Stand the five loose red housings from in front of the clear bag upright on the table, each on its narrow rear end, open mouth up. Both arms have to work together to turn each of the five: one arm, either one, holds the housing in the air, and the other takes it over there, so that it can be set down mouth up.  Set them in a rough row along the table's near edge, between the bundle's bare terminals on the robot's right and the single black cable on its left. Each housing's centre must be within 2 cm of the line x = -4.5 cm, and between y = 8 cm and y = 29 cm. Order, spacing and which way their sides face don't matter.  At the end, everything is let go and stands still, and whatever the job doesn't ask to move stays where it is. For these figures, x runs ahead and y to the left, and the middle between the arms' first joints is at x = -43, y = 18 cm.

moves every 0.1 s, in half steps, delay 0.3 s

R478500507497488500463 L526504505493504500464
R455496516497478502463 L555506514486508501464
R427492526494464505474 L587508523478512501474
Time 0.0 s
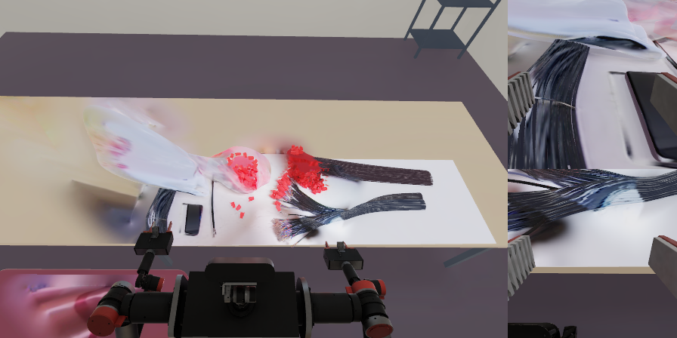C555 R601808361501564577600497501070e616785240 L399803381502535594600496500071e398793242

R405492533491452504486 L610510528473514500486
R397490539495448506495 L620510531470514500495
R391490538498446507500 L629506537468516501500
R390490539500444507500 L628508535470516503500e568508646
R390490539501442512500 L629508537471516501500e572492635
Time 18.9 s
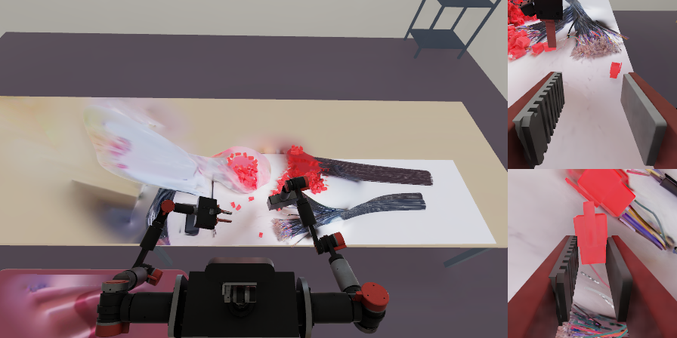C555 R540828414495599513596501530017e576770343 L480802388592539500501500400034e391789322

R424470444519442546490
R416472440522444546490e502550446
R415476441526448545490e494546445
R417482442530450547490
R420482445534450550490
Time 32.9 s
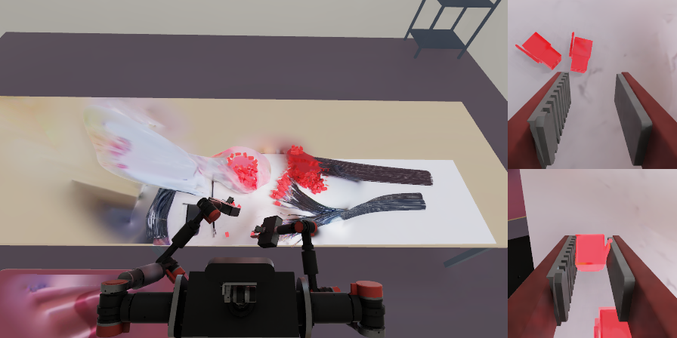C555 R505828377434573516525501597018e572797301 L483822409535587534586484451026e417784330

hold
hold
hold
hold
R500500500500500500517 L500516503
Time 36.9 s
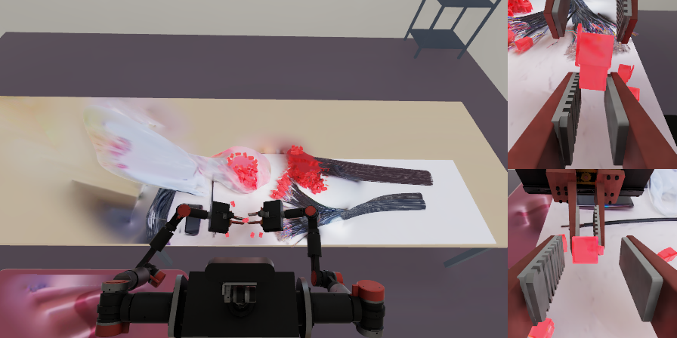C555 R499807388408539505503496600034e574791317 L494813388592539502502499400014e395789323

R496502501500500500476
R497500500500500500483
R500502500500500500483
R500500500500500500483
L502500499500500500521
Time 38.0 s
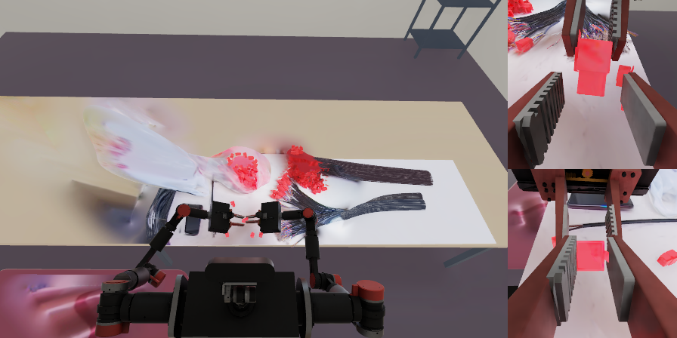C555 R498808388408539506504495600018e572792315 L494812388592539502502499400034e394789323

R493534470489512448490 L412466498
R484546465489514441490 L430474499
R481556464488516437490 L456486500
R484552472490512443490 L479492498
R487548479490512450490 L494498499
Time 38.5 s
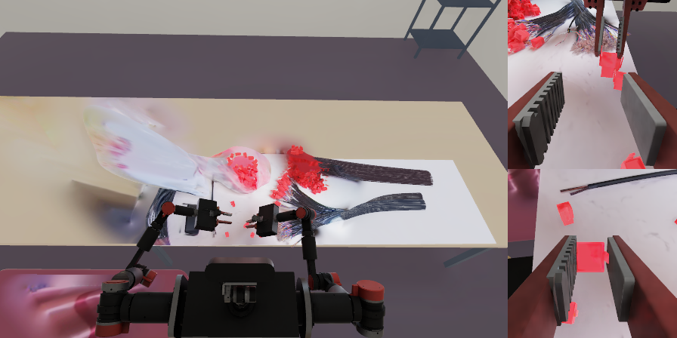C555 R498814383426567509513501599018e570791314 L478805388592539502502499400034e385787322

R492536489493508463490
R496524495497504475490
R500518500499502488490
R502514499
R502508499
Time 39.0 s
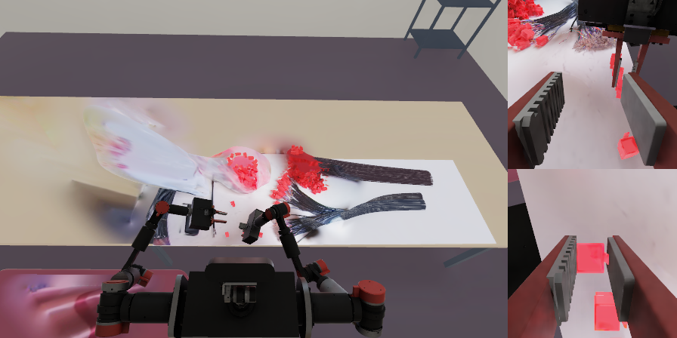C555 R495826377464593508524501597018e559785319 L474804388592539502503499400034e382787321

hold
hold
hold
R503502500500500500517 L505508516490488510500
R503500500500500500517 L510514534480476520500
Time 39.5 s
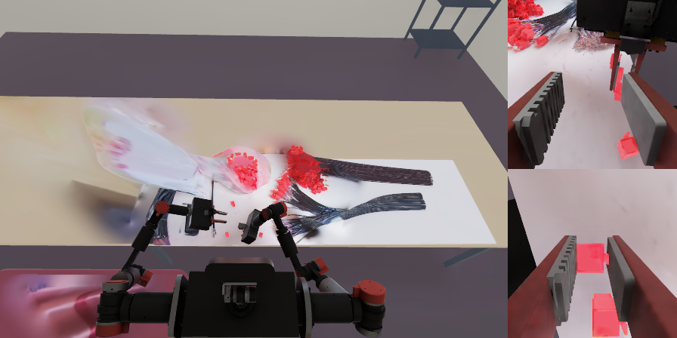C555 R494827378466594508525500597018e558784320 L474804388592539502503499400034e382786322

R502500499500500500512 L516524553467460529500
R502496499 L520532565457444536500
R510476500499498506500 L520530565460436537500
R516456498501498512500 L518532561463430537500
R525452507504490536500 L516530555468424534500
R529450516507482560500 L516528548474420532500
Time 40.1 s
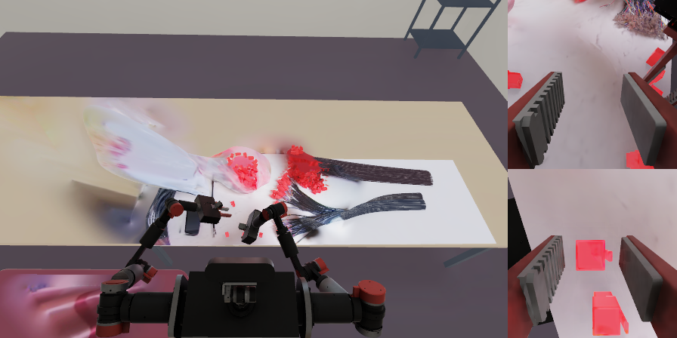C555 R496826377466594508524501597034e561785319 L477812402572566521549472418034e392784328

R543446525507482567500 L512528541479416528500
R553442531508482568500 L510528534483412527500
R553442535508486561500 L505524526493418525500
R556446538505488554500 L504520519500426520500
R539460529503490538500 L502516509501448514500
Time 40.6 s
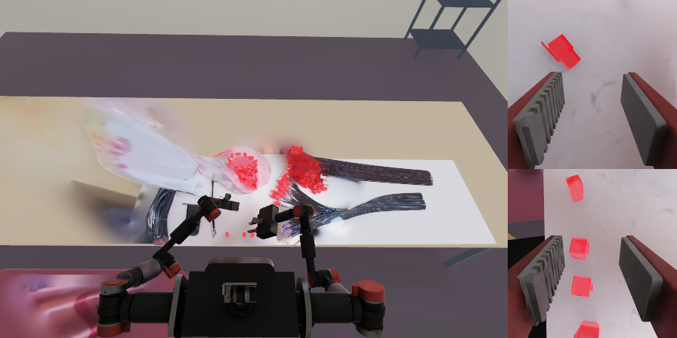C555 R505811382423564504507502600034e573790317 L479821414523589539597480488034e418779334

R528474521501494522500 L504506505502468509500
R514488509502498509500 L502500503501486504500
R505496504
hold
hold
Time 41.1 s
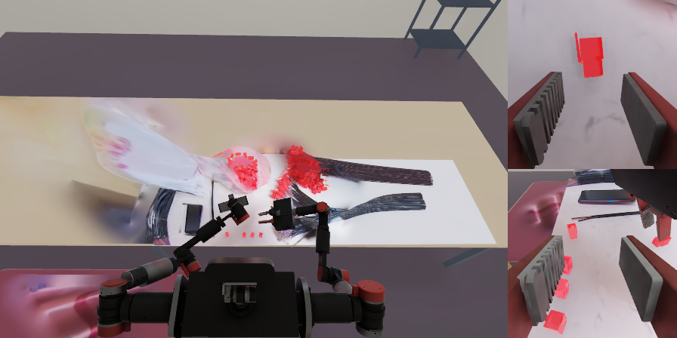C555 R513803388408539499499501600034e581790321 L480825416495590543595491531034e436772335

hold
L499522508502502499500
L496544515502506499500
L497536512
L499520508
L499512506500500500466
L501508504500500500466
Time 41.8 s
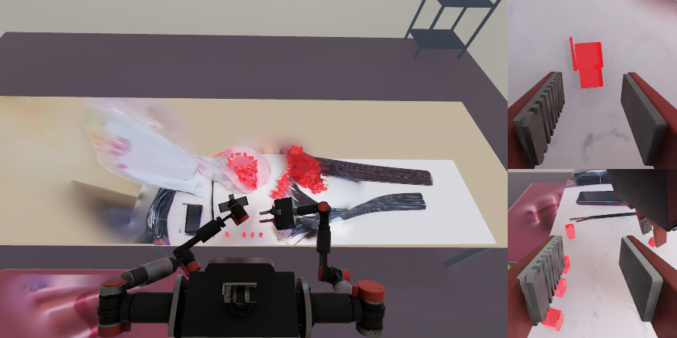C555 R514803389408539499499500600034e581790321 L480830418495590544595491529034e436772335

L501502502500500500476
L500500500500500500483
L500500500500500500483
L500500500500500500483
L500480497499506498490
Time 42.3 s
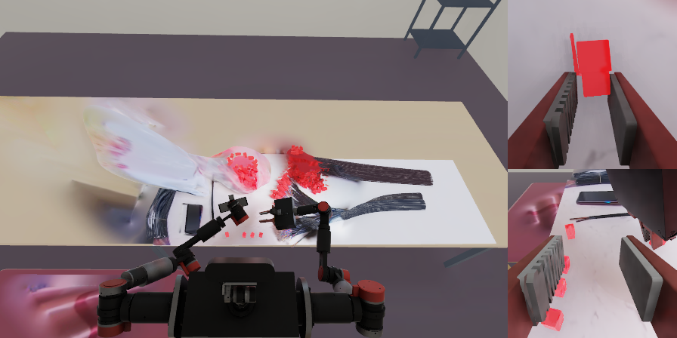C555 R514803389408539499499500600034e581790321 L479832420495590544596491528018e435772335

L501458494499510498490
L507452480498538491490
L514456465498566484490
L514466452503576480490
L515472447509578478490
L517476443515576477490
L519476439518576474490
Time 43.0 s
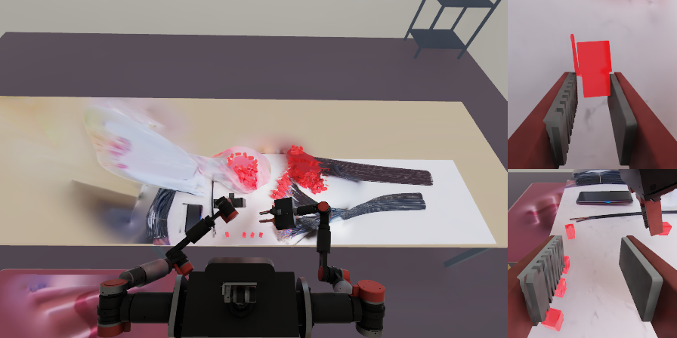C555 R514802389408539499499500600034e581790321 L482821414519589540598483491018e425778334

L519482439524574472490
L517484443529572471490
L522484449532568466490
L520488456537564463490
R474510499 L515494467536554464490
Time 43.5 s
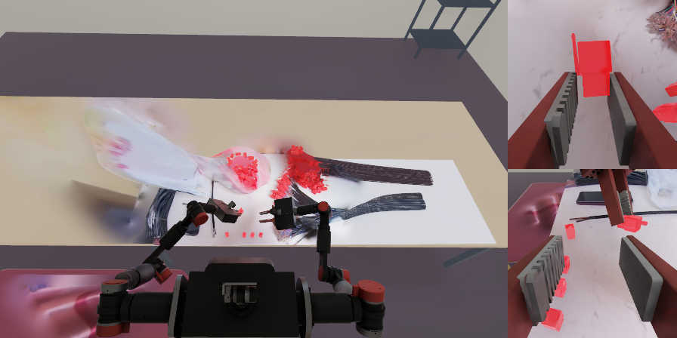C555 R514802389408539499499500600034e581790321 L489815398564573524559473424018e402786329

R450518500 L513496478534546465490
R452518498 L512496489524530475490
R459516498 L509498496513518483490
R479510498 L503500498507508492490
R494502499 L500500500502500499488
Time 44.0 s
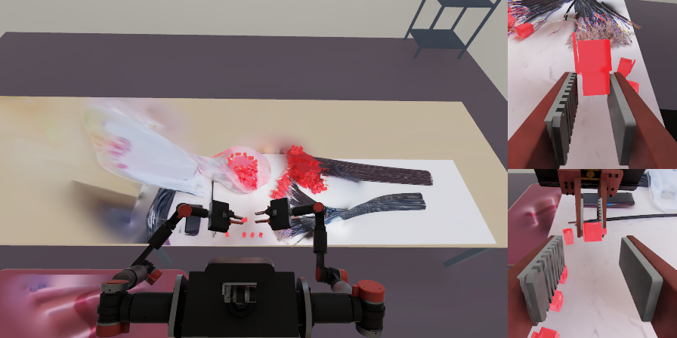C555 R506805389407538499500500600034e578790320 L494813389591542500502496400018e392786326

L500500500500500500488
L500500500500500500488
hold
hold
hold
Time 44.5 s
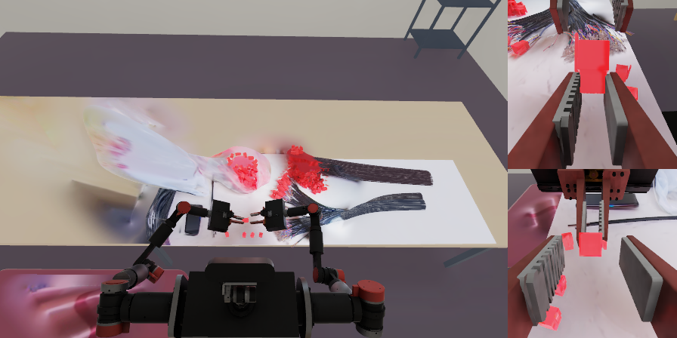C555 R503806388407538499499500600034e576790320 L494812388592539498498500400013e393786327

hold
R487508499502502499500
R473516500502504499500
R477514499
R487508499500504500500
R490504500500502500466
R493502500500500500466
R496500501500500500476
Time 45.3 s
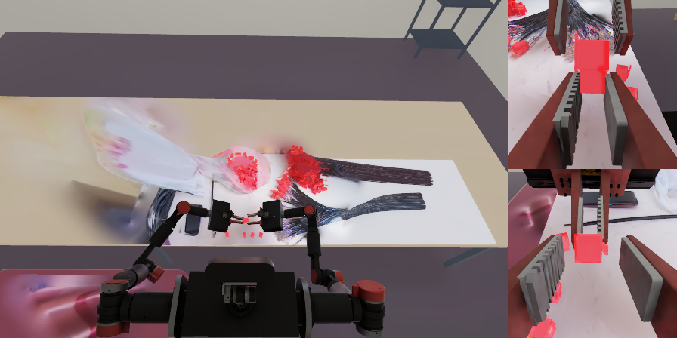C555 R499808389408538502502499600034e574790318 L494812388592539498498500400013e393786327

R499500498500500500482
R500500500500500500482
R500500500500500500483
L500500500500500500522
L500500500500500500522
L497498500500500500516
L494498499
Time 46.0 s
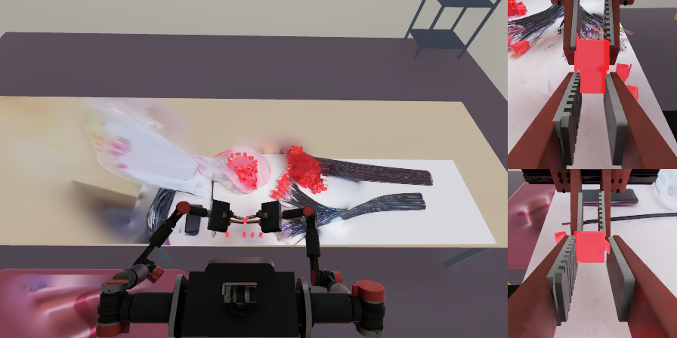C555 R498810389408539502502499600018e574791317 L494812389592539498498500400019e393786327

R504502495498502491490 L473488500
R504502489497506480490 L450480502
R485516479496510461490 L428472503
R466530470494514448490 L411466501
R455540466493514443490 L431474501
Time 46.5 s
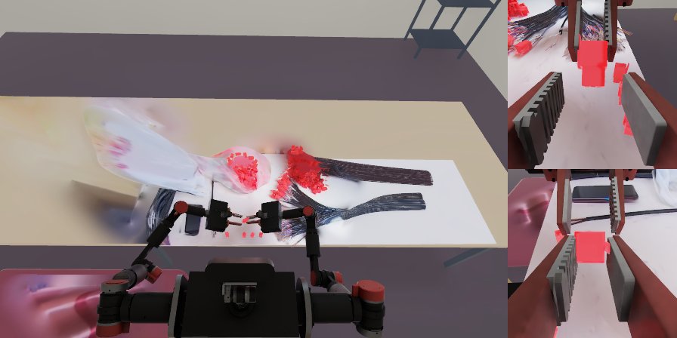C555 R499809388411545504505500600018e571790317 L489810389592539498498500400034e389786326

R448550464493514440490 L457484502
R456550470493512443490 L478492501
R466544478494512448490 L494498499
R481532487497508462490
R492522496499504476490
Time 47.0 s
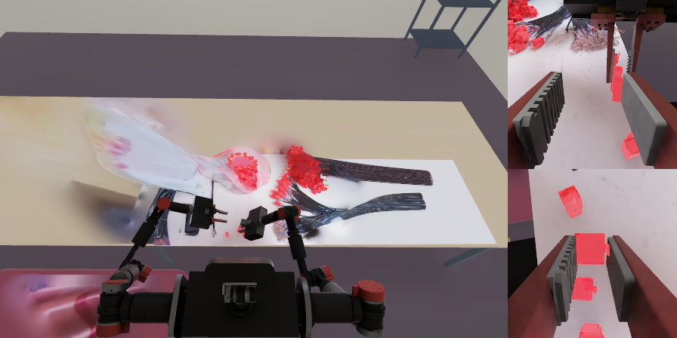C555 R487822378448585508519503598018e561787317 L473804389592539498498500400034e380784325

R498518501499504488490
R500514500
R500508500
hold
hold
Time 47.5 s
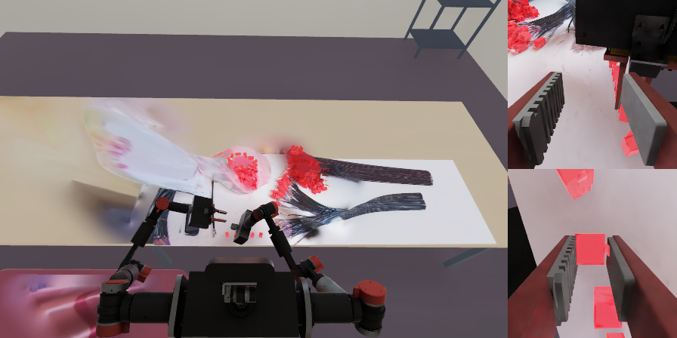C555 R485828377467594508525500597018e553781320 L473803389592539498498500400034e380784325

hold
R502500499500500500517
R502500499500500500517
R502498499500500500512
R503494500
R513470498
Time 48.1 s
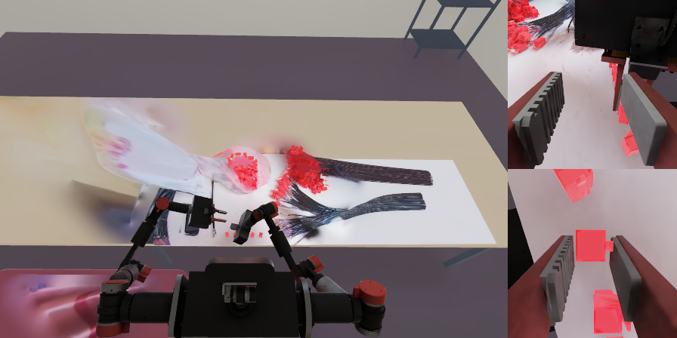C555 R485828377466594509525500597033e553781320 L473803389592539498498500400034e380784325

R524446495
R546432496
R569422496
R559442499
R540464500
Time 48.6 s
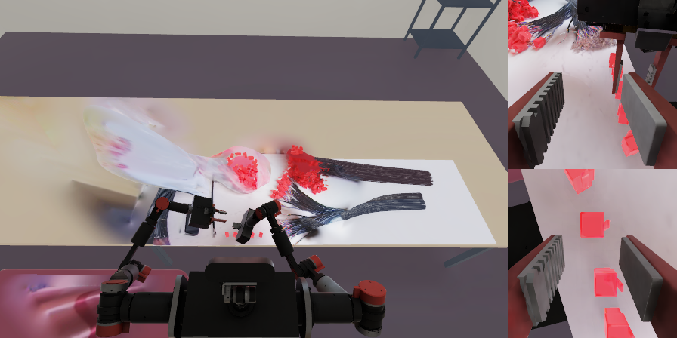C555 R490821376467594508525500597034e554781321 L473803389592539498498500400034e380784325

R518482501
R506496501
hold
hold
hold
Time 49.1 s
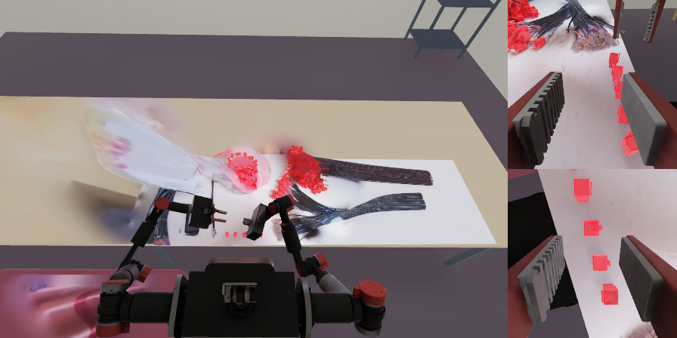C555 R500810376467594508525500597034e558781324 L473803389592539498498500400034e380784325

hold
hold
hold
hold
hold
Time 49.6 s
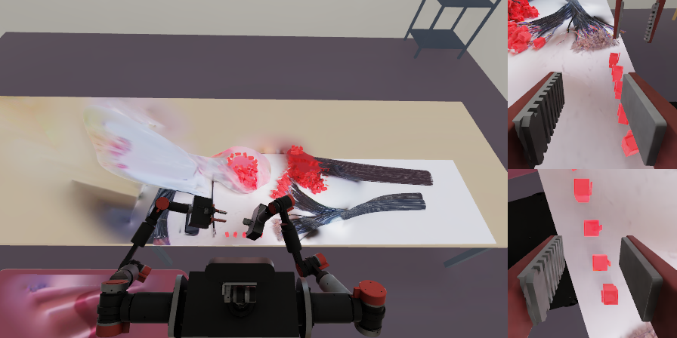C555 R500810376467594508525500597034e558781324 L473803389592539498498500400034e380784325

hold
hold
hold
hold
